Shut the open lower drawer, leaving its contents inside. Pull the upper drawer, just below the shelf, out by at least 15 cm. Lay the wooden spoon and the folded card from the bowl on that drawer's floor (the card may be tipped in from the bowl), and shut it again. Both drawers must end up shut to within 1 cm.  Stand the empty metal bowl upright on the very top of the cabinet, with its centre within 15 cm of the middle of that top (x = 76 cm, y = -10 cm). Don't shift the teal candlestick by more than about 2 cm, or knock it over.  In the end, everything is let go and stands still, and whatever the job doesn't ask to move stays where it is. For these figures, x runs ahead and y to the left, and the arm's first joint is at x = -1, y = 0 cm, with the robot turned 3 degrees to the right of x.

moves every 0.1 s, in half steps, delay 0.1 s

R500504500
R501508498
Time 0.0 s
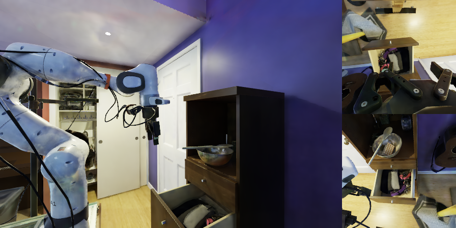C501 R479535409507599510458494591086e362472358

R501534494497498501495
R502560490497498501495
R506606483496496500486
R507640475494494499490
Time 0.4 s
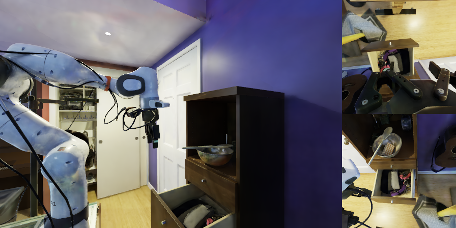C501 R478540409506599509458494591080e363471358

R506668468493492501483
R506680463493492501491
R506682461491492500483
R508682458490492502490
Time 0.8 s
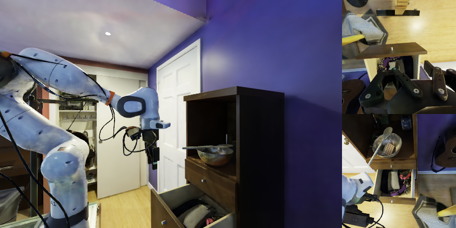C501 R478564406505600507456496590060e367469360

R508682458490492502482
R510682458489490504490
R511670466492492503490
R514658473494494504500
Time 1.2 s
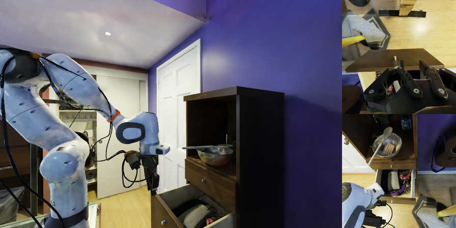C501 R478590402505600503453499588041e380462366

R527624488494496504500
R542596499496496505500
R556560507
R564532518
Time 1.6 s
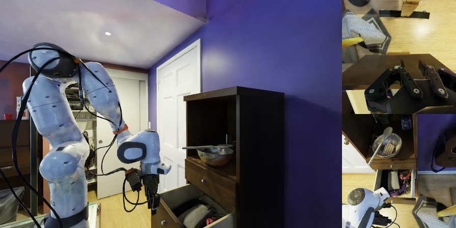C501 R479607401503600502452500588039e402457375

R580516532499498497500
R592506544503498493500
R612504559506498487500
R630504572508500482500
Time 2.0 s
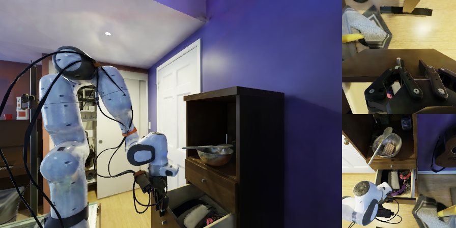C501 R488610404504600501452501587039e415458380

R653502584509500475500
R665502592510500474500
R662502588512500468500
R657502586515502463500
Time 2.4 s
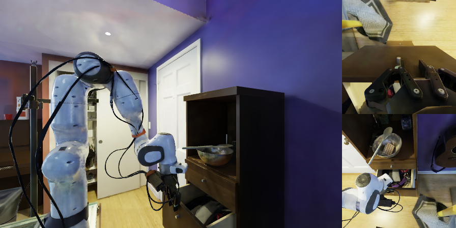C501 R505610413514599505451503587039e425460386

R637500575518502460500
R620500565519502458500
R598502550516502465500
R584502538512500473500
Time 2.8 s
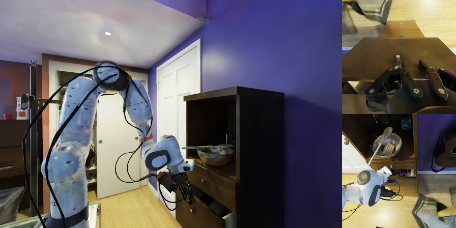C501 R522610424533594513453505588039e436465392

R570502529508500482500
R564500524507500485500
R556498521504500491500
R551496518503502493500
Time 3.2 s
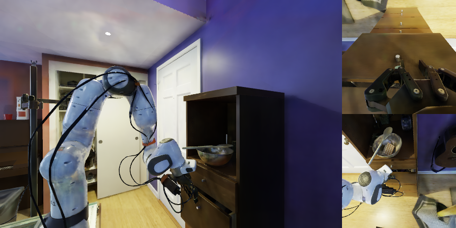C501 R530611428541590516453505588039e443468394

R547496517
R545496516
R545494518
R544494520
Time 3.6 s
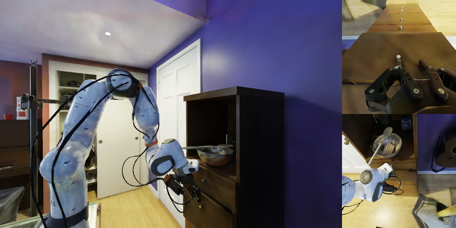C501 R533611429542589517454505589039e445470395

R542494519
R538494517
R531494514
R526494511
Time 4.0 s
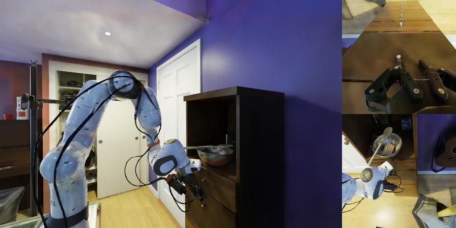C501 R537611431543589517454505589039e447471396

R519492506498498499500
R515490505497498501500
R493482490494498508500
R471474476492498514500
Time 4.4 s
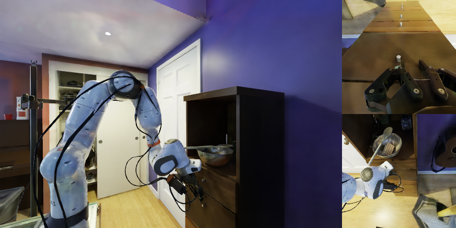C501 R537611431542589517454505589039e446471396

R457434454491498516500
R446396439491498516500
R464358438493500506500
R483336444497500497500
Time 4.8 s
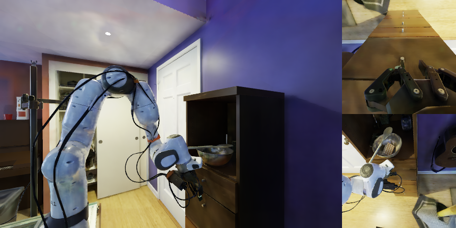C501 R534605426536592513454506589039e439467393

R502362470501500492500
R515400491504502491500
R513446506502500495500
R511478509
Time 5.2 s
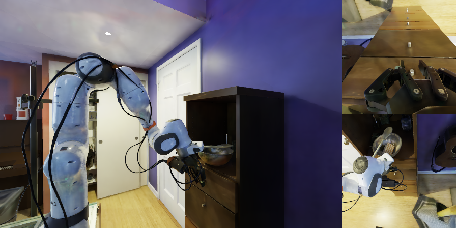C501 R537586422541590513454507589039e426460386

R507492508
R507494503
R508494501
R508496501
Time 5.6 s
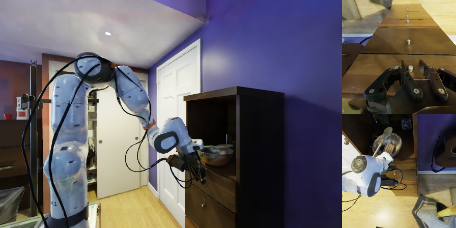C501 R537585423542590514454508588039e425460385

R506496501
R506496501
R506496501
R504498500
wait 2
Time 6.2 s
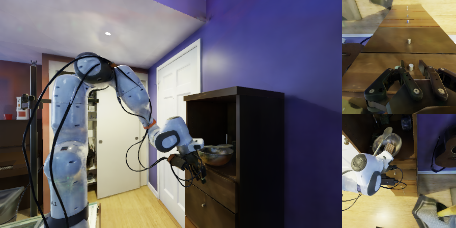C501 R538584423541590513454508589039e425460385

hold
hold
hold
hold
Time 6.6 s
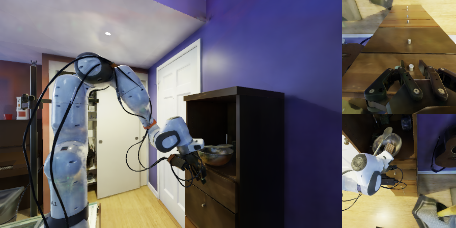C501 R538584423541590513454508589039e425460385

hold
R504502502
R505506502
R510512507501500498490
R516520509503500499490
R517520512503500499489
R518518513
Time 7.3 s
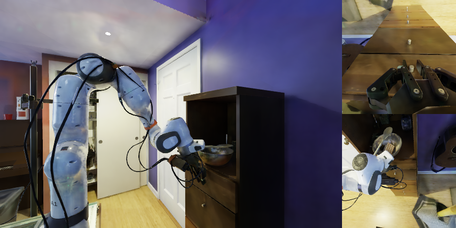C501 R538586423540591513455507589029e427460386

R515512511502498496487
R512506508502498496489
R508502506502498496491
R506498505
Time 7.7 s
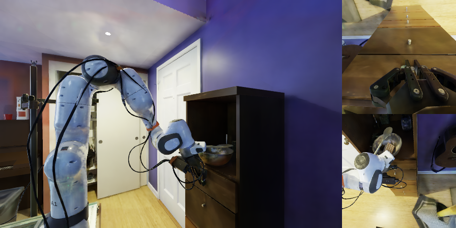C501 R540588424540591513455507589015e429461388

R505498504
R505498504
R503500503
hold
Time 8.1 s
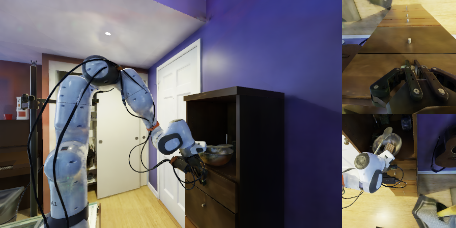C501 R540588424540591513455507589015e429462388

hold
hold
R501498503501500498486
R499498502501500498486
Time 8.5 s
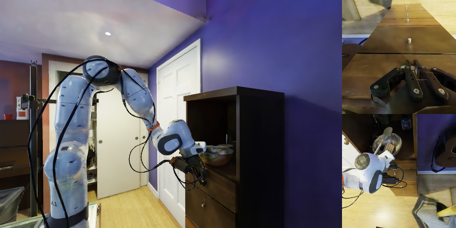C501 R540588424541590514454507589013e430462388

R500498500501500498488
R500498500501500498488
R500498500501500498488
hold
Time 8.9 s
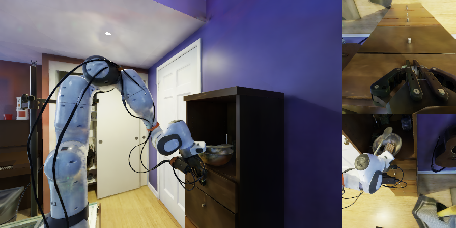C501 R540588424541590514454507589012e430462388

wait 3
R496498498
R493498497499500502490
R469498482498500505490
R444498468496500509490
R411498449496500514490
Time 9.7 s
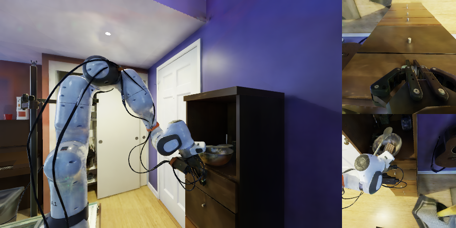C501 R540588424542590514454507589012e429461388

R381498433494500519490
R358498421498498523490
R344498413501498527490
R339498410507496527490
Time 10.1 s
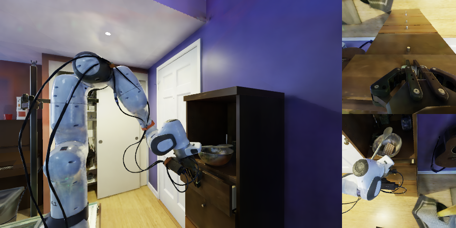C501 R530588419538592514454506589012e422459384

R338498412513496530490
R341496414516496529490
R345496415518496528490
R351496418522496525490
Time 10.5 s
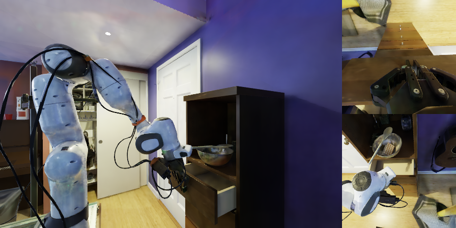C501 R512588409527595517453497588012e407457374

R354496419522496525490
R367496425521496522490
R380494431520496520490
R409494448516498514490
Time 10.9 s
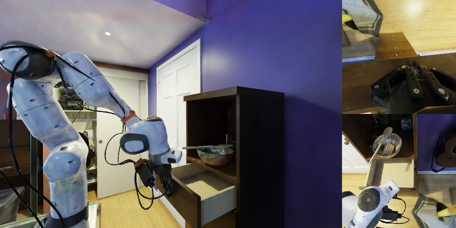C501 R495588400516595526452485587012e391459364

R438494461511498509490
R461494474506498505490
R475494482
R482494486503498503522
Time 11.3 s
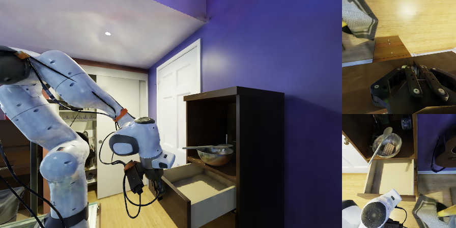C501 R487588396513594530453479586012e382462360

R484494486502498505522
R484494486502498505522
R484496493502496505513
R487498501
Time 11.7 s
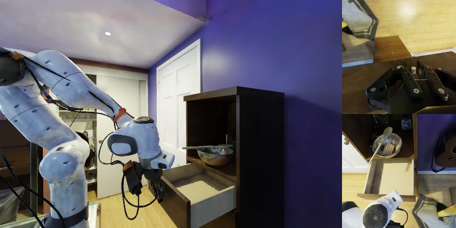C501 R486588393513594531453478586033e380463359

R491502505
R494504504
R497506503
R498506504
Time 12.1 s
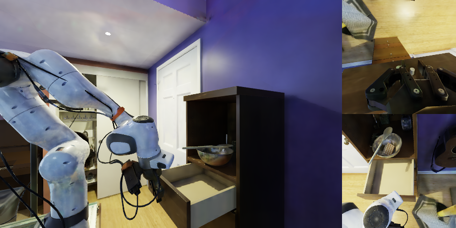C501 R485587393512594532453477585035e378464358

R500506504
R501506503
R501506503
R499500502
R500494500
R494464493
R488436488
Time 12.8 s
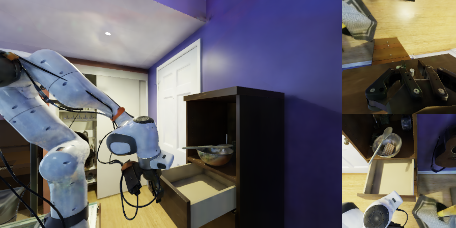C501 R484587394510594532452477585035e377464358

R485384480496502500500
R484342473492504499500
R494314480486506498500
R501302487478508499500
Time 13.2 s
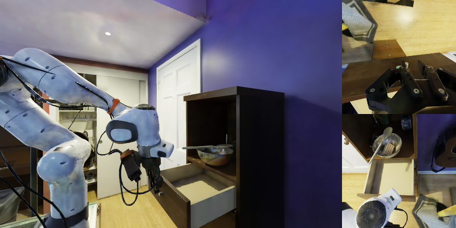C501 R483574392507595530450478584035e368468359

R530326526478514495500
R556352560480522491500
R582394596483528488500
R597422625490532487500
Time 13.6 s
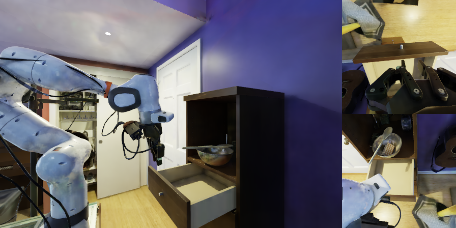C501 R487548395514597520454489588035e360472361

R612442642496534485500
R623450651497534483500
R626462653498534484500
R629470657500532485500
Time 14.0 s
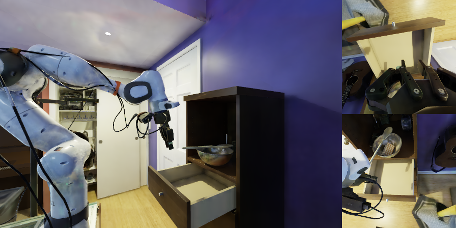C501 R500538413526596512466497594035e370466367

R617482636500528489500
R606490611500524491500
R582494572499518493505
R559494544501514494505
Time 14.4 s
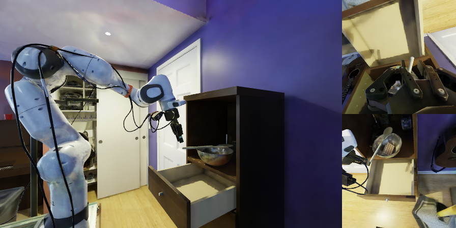C501 R513536433533594508476500597035e384460376

R539492522502510496500
R526490511502508496500
R519488506502506496500
R515490507502506496500
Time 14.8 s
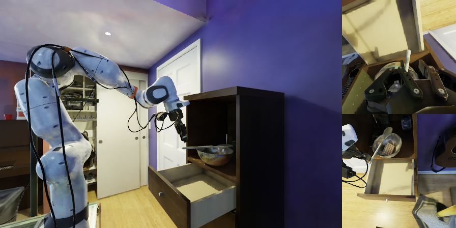C501 R518536436533594507479500598039e390458378

R513490506502506496500
R511492505500506496500
R511494505
R509496504
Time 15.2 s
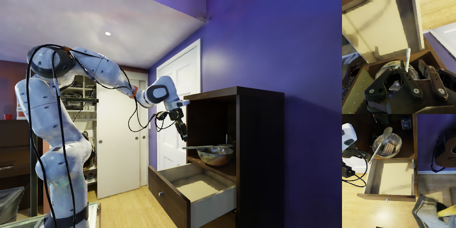C501 R519535436534594507481500598039e391458379

R505500502
hold
hold
hold
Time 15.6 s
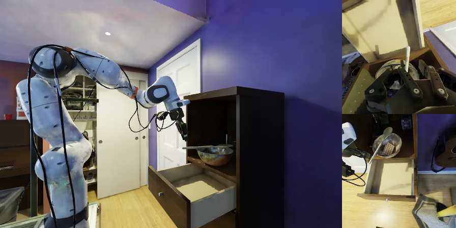C501 R520535437535593506482500598039e391458380

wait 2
R500504500
R502508501
R511530500500498500495
R522552501502498501495
R527572499502498501492
R530582496
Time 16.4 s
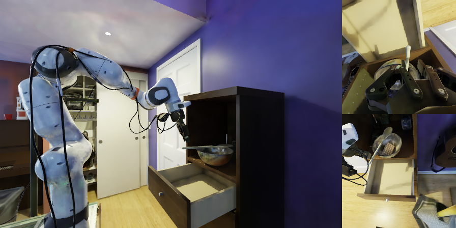C501 R522538437536593507481500598034e394458380

R522568495499496502495
R515548496
R503524497
R499510497
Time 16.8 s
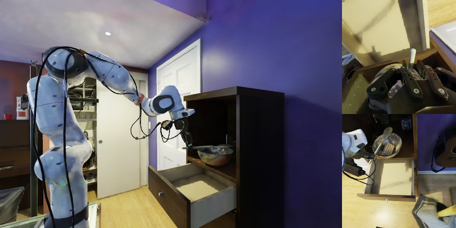C501 R526548437534594507481500598030e400457382

R495502496498498499471
R495500496498498499471
R495500496500498500473
R495500496500498500484
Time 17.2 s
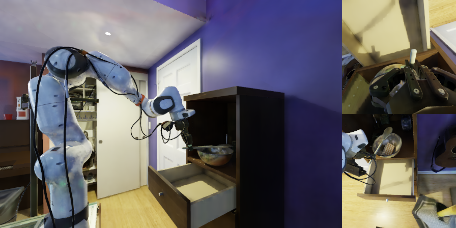C501 R526548437535594507481500598014e401457382

R495500496500498500489
R495500496500498500489
R495500496500498500489
R495500496
R495500496
R495500496
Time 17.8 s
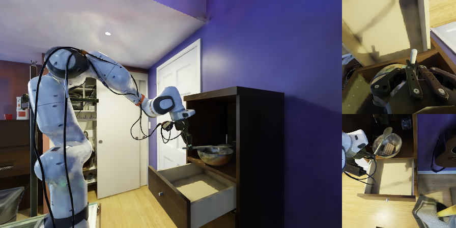C501 R526548437535594507480500598011e401457382

R495500498
R494498499
R495494502
R490480502
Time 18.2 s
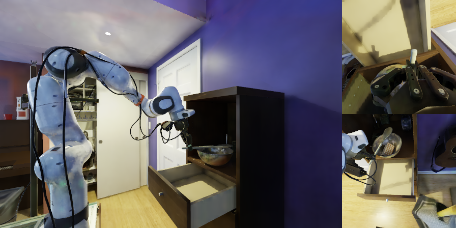C501 R526548437535594507480501598011e400457382

R487466501
R480454500
R474448499
R478456501
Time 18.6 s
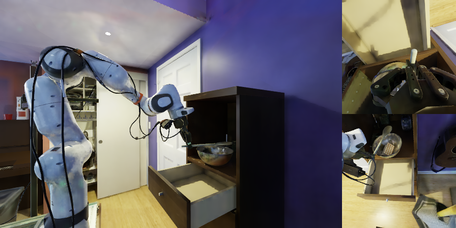C501 R525545436536593507480501598011e397457381

R482466505
R488480508
R491490509
R494496508
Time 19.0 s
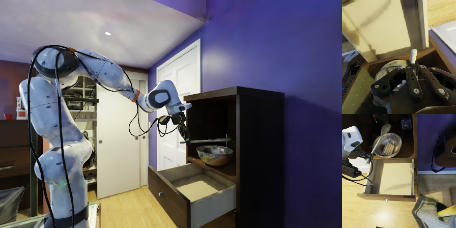C501 R523540435537593507480501598011e393458380

R496496509
R496496509
R498496510
R500494509
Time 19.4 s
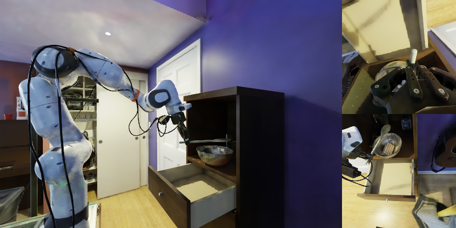C501 R522540435536593507480500598011e393458380

R504498506
R505500504
R505504502
R504504502
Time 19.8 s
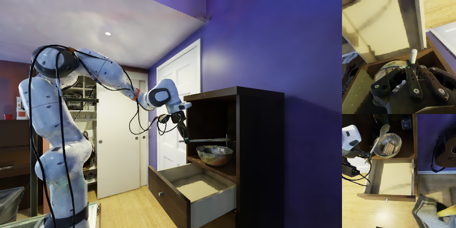C501 R522539436535593507480500598011e393458380

R504504502
hold
hold
hold
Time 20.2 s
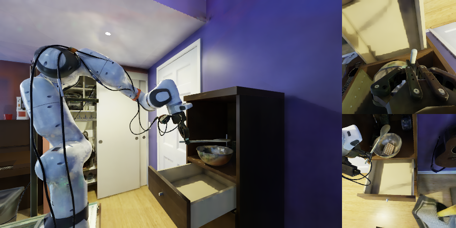C501 R522540436534594507480500598011e394458380

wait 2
R497498497
R494496495
R473486481498496504490
R455476469497494507490
R419454446494488513490
R390436429493484516490
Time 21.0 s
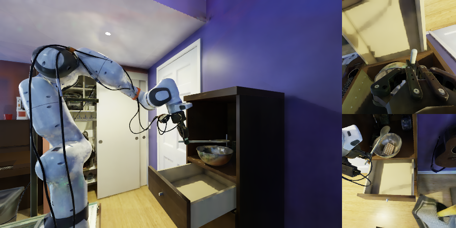C501 R520539434531595507478500597011e392458379

R367424416494480519490
R354420410493478521490
R348422408493478521490
R348426408493478521490
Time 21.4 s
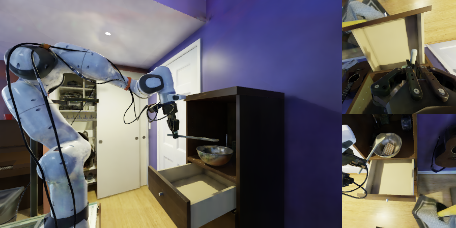C501 R503528423519598505468502595011e380461373

R350428409493478521490
R355430409493478521490
R375476418490480522490
R393522426488482523490
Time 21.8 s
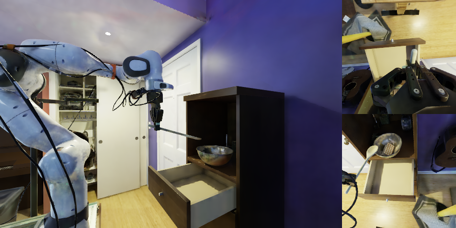C501 R480517410506600503457500590011e367467366

R439592451487488518490
R476646471486494516490
R499680487487498514490
R514692493487500510490
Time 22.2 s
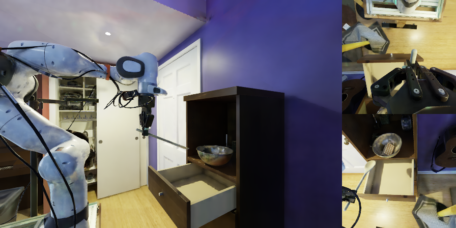C501 R470527404494600500451497587011e363470363

R539678506489500506490
R560658518490500502490
R586622534493502497490
R605594545494502493490
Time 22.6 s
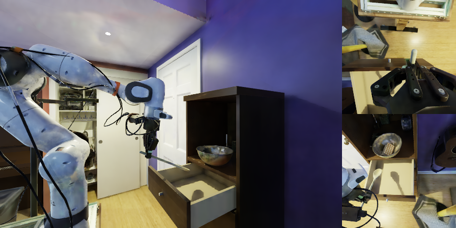C501 R474551406489599498450497587011e371465365

R616576554495502491490
R621564558497504492490
R611570556497504492490
R600582551499506493490
